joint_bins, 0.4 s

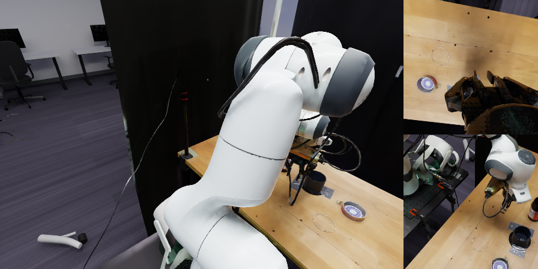R joints 11 21 5 -118 -3 132 5, 538 158 108, -11 -3 -99, -23 97 0, 38. Camera -148 -168 722, 47 71 -53, 83 -55 0

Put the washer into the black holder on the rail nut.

133 116 132 108 133 127 137 109
